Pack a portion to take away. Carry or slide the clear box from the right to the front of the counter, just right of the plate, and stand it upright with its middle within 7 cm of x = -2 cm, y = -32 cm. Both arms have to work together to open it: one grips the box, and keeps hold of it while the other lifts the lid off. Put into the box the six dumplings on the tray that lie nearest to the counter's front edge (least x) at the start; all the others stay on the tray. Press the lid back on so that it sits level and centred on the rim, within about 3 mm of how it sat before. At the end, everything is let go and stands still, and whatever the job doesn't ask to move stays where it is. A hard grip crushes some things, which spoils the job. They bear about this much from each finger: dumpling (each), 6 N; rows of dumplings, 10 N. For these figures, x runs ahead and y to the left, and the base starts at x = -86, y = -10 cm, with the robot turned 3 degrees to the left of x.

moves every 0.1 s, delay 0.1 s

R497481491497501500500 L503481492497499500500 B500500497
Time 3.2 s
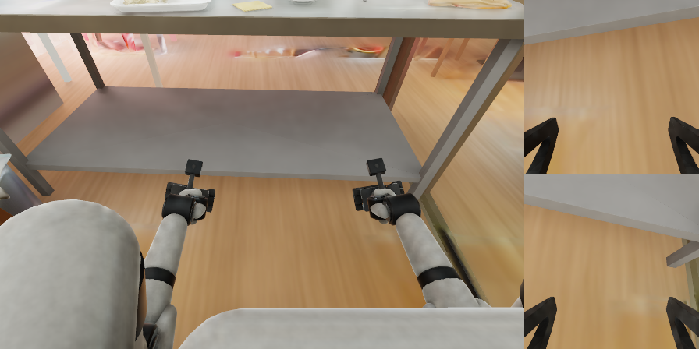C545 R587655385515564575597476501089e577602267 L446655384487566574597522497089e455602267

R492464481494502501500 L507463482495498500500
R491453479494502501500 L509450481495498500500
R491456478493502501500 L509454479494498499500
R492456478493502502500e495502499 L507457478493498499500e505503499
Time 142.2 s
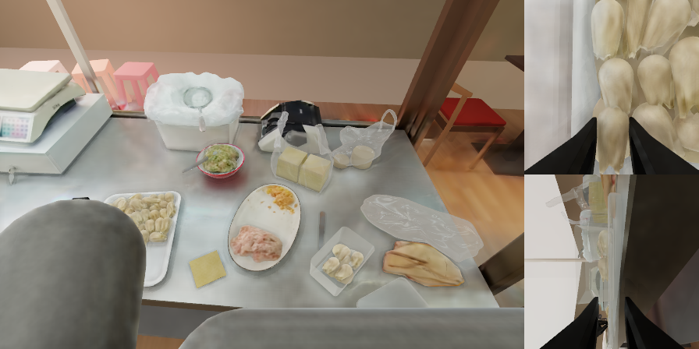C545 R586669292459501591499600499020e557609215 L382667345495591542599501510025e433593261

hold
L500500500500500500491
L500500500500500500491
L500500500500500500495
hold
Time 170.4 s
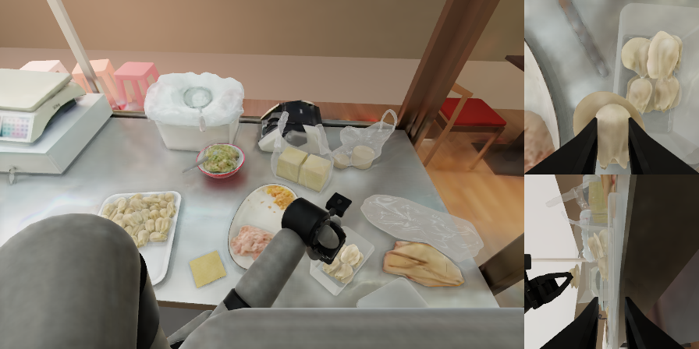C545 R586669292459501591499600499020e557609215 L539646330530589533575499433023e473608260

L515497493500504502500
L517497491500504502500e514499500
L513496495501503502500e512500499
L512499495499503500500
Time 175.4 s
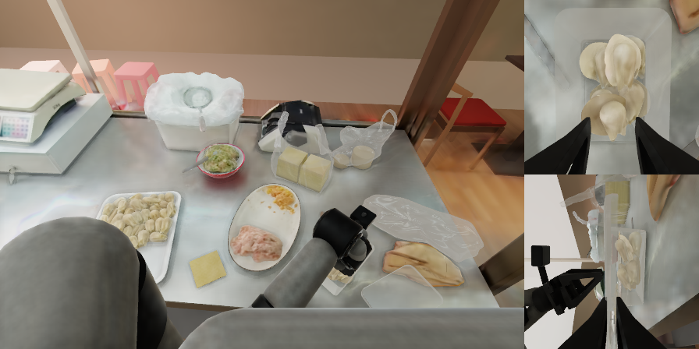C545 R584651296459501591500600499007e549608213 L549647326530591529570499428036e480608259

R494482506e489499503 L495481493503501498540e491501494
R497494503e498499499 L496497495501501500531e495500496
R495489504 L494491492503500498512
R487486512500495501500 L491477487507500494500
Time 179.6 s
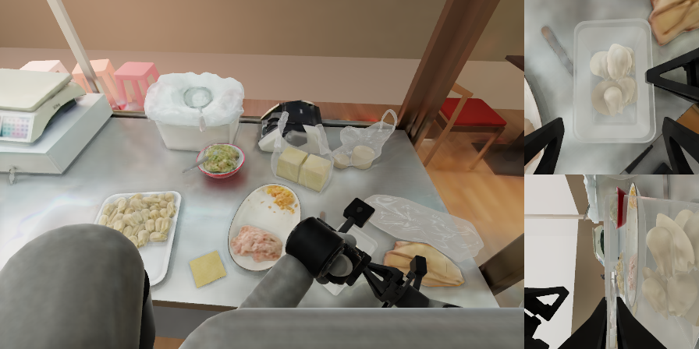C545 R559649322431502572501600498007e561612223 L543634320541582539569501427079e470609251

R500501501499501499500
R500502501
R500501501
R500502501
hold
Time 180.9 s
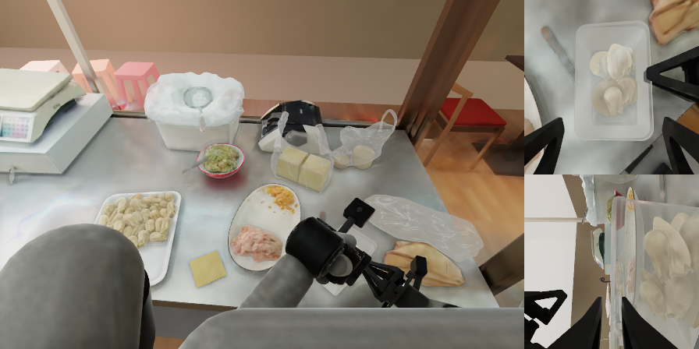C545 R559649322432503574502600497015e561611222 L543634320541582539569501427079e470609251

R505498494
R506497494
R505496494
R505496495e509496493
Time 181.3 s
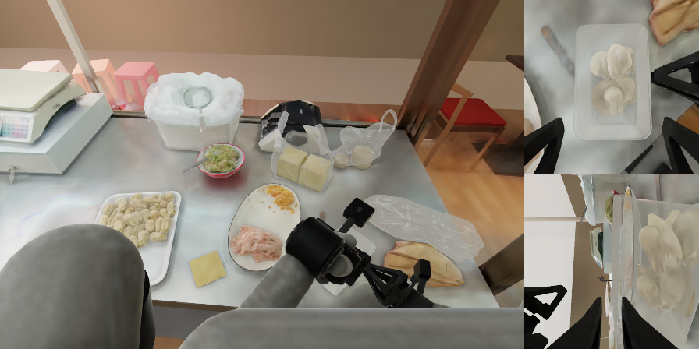C545 R561650320432504574502600497015e562611221 L543634320541582539569501427079e470609251

R505496495e510496493
R505499494
R504499493
R508497489
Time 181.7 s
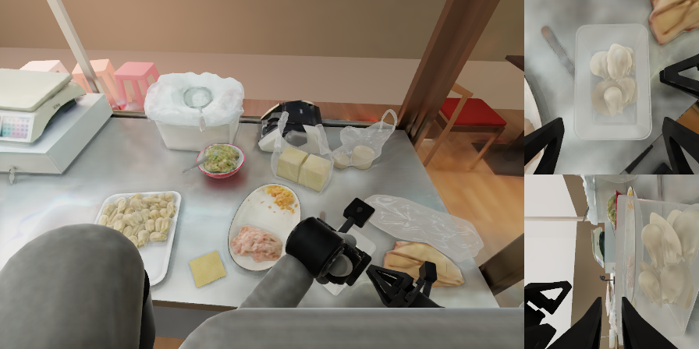C545 R563649318432503573502600497015e565610219 L543634320541582539569501427079e470609251

R513495487
R512494488
R504495493
R503495494
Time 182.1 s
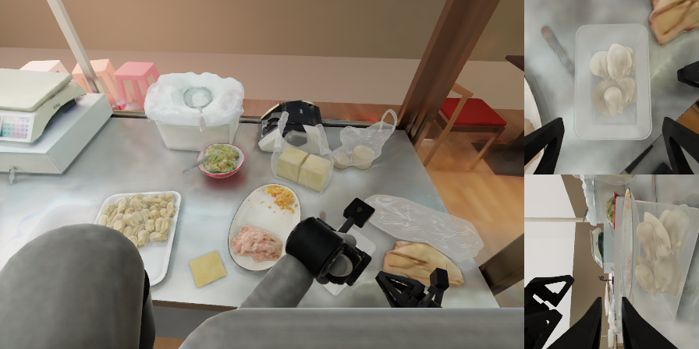C545 R567648314433504574503600497015e567609216 L543634320541582539569501427079e470609251

R504494493
R506494493
R504495494e509495494
R504495494e509495494
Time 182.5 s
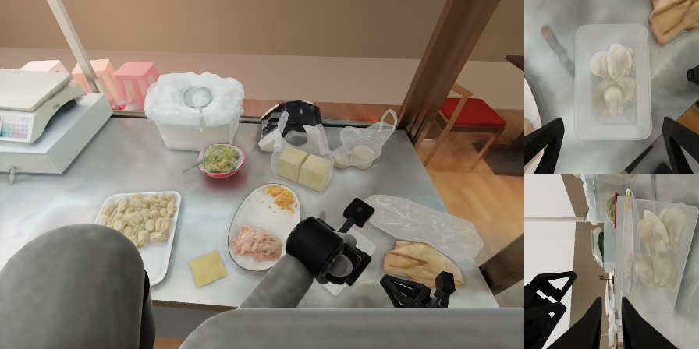C545 R569646312433503574502600498015e568608214 L543634320541582539569501427079e470609251

R505498493
R504498494
R504497496
R501496499
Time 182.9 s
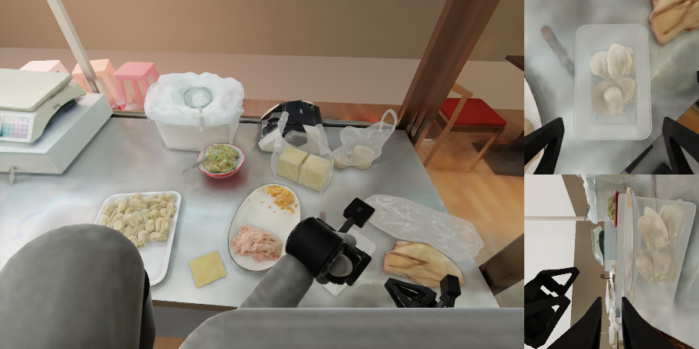C545 R571647310432504574503600497015e570607212 L543634320541582539569501427079e470609251

R500497500
R500497500
R500497499
R500497500
R500497500
R500498500
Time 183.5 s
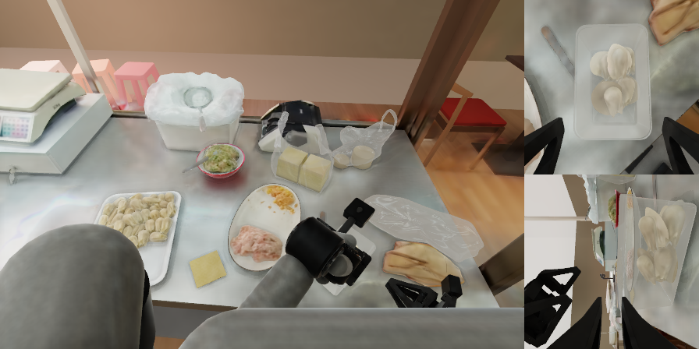C545 R571647310432504574502600497015e570606212 L543634320541582539569501427079e470609251

hold
hold
hold
L507509507500500500465
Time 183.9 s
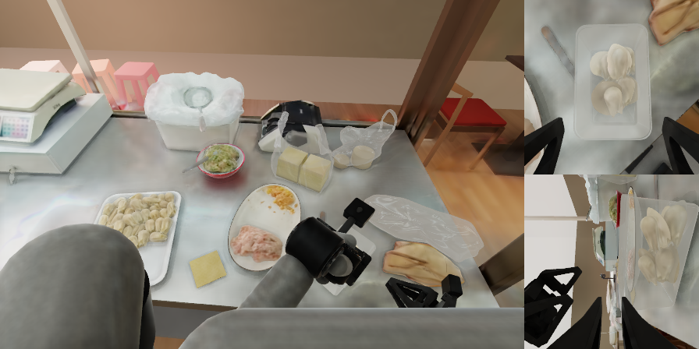C545 R571646310432503574502600497015e570606212 L543634320541582539569501427079e470609251

L514517514500500500465
L518520518500500500478
L515516520
L510509514
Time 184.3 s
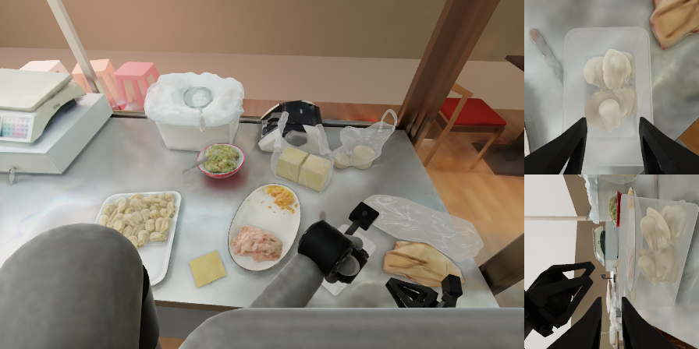C545 R571646310432503574502600497015e570606212 L550642325540583539569501427043e474609253

L506509510
L506511508
L504511507
L502507505
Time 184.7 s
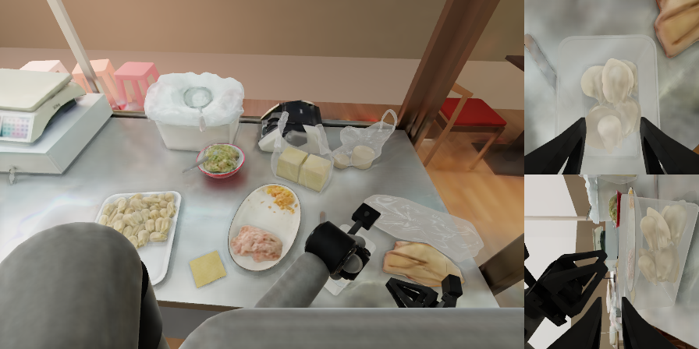C545 R571646310432503574502600497015e570606212 L552646327540583539569501427043e476609254

L500507504
L499506503
L499506502
L499507502
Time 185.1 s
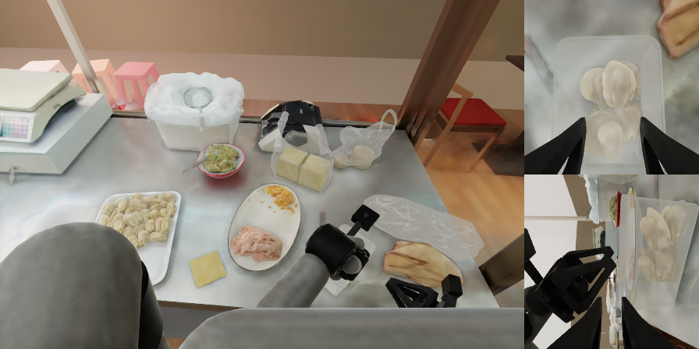C545 R571646310432503574502600497015e570606212 L553649328540582540569501427043e476609254

L498505501
L499505501
L499506501
L499506501
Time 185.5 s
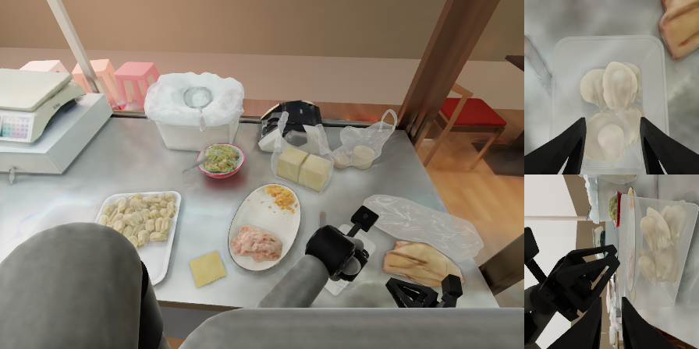C545 R571646310432503574502600497015e570606212 L553650329541582540569502427043e476609254

L499502501
hold
hold
hold
hold
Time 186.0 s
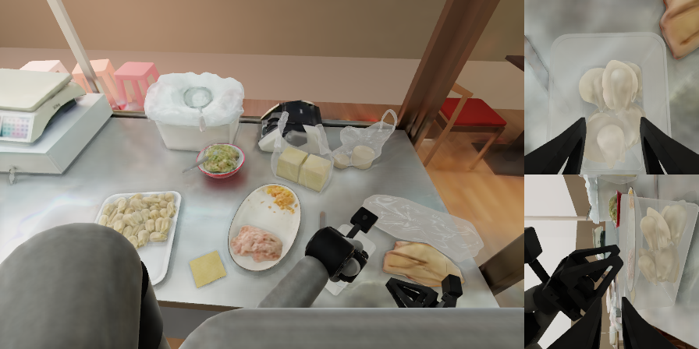C545 R571646310432503574502600497015e570606212 L553651329541582540569501427043e476609254

hold
hold
hold
L498489500
L498476500
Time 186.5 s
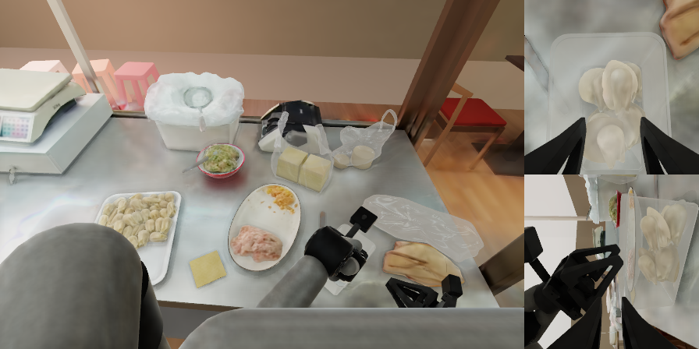C545 R571646310432503574502600497015e570606212 L553651329541582540569501427043e476609254

L495470495500500500537
L493473489500501500537
L490476484500501500523
L486480482500501501505
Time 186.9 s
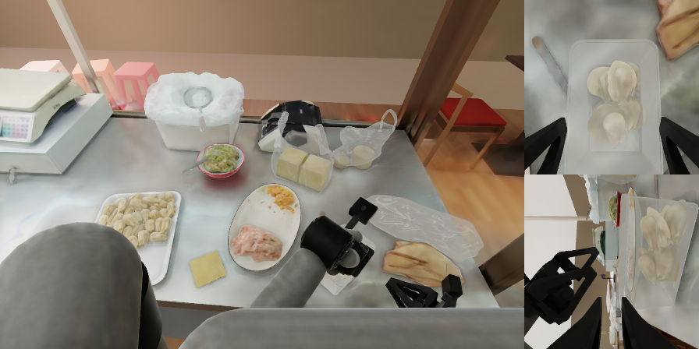C545 R571646310432503574502600497015e570606212 L549641327541582540570500428077e475609254

L486479482
L486480481
L493488486
L499496493
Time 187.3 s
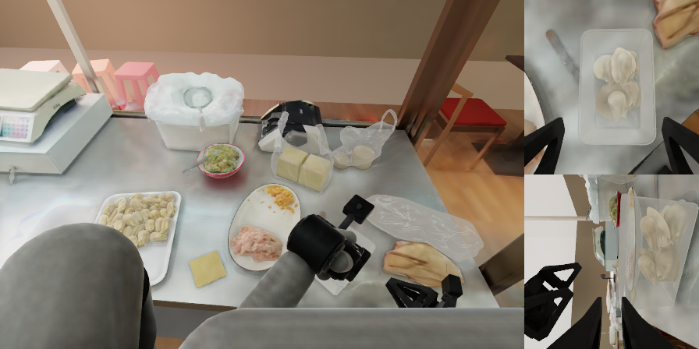C545 R571646310432503574502600497015e570606212 L543633322540582541570501428079e471609251

L502501495
L502500495
L502500495
L502500496
L501500497
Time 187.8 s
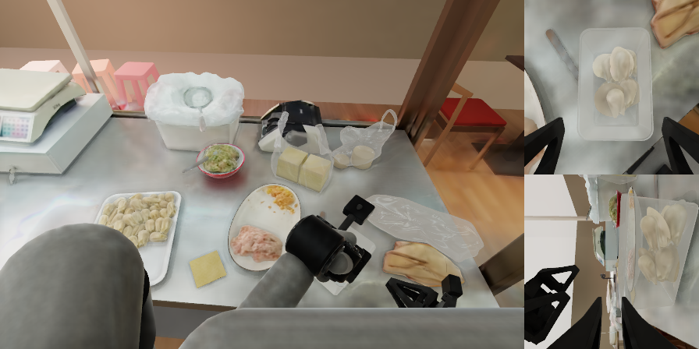C545 R571646310432503574502600497015e570606212 L543632321541582540569501428079e470609251

hold
hold
hold
hold
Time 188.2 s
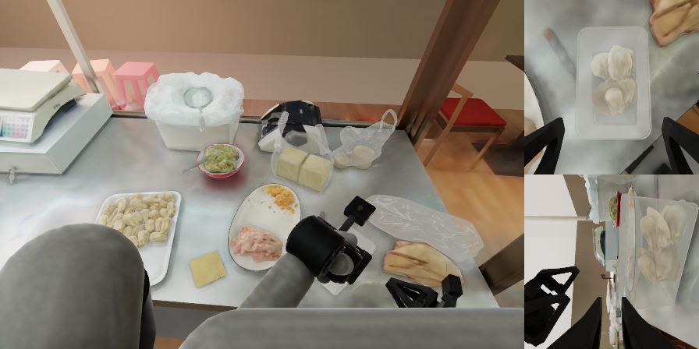C545 R571646310432503574502600497015e570606212 L543633321541582540569501428079e470609251

hold
hold
hold
hold
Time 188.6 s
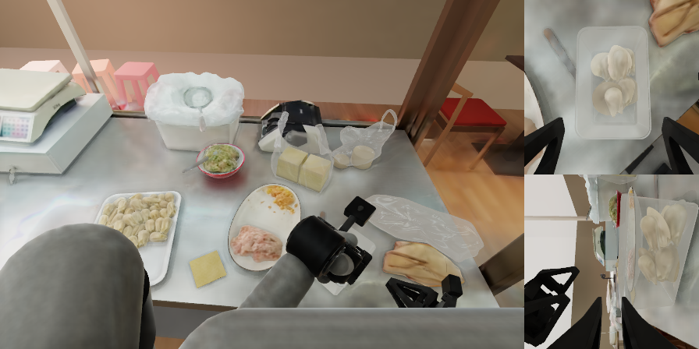C545 R571646310432503574502600497015e570606212 L544633321541582540569501428079e470609251

hold
hold
hold
hold
